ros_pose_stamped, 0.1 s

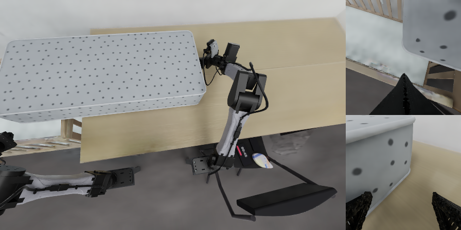R 605 -292 54, 71 59 -38, 62 -78 -4, 94. L 250 644 63, 65 20 -73, 31 -95 1, 0. Camera 53 -5 711, 29 -11 -95, -14 -99 7
right_pose: {position: {x: 0.6049, y: -0.2916, z: 0.0544}, orientation: {x: -0.787, y: -0.263, z: -0.521, w: 0.202}}
right_gripper: {position: 0.0938}
left_pose: {position: {x: 0.2496, y: 0.6441, z: 0.0626}, orientation: {x: -0.918, y: -0.146, z: -0.364, w: 0.051}}
left_gripper: {position: 0.0000}

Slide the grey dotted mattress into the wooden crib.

right_pose: {position: {x: 0.6097, y: -0.2279, z: 0.0662}, orientation: {x: -0.767, y: -0.299, z: -0.525, w: 0.216}}
right_gripper: {position: 0.0940}
left_pose: {position: {x: 0.2638, y: 0.6438, z: 0.0623}, orientation: {x: -0.918, y: -0.146, z: -0.365, w: 0.051}}
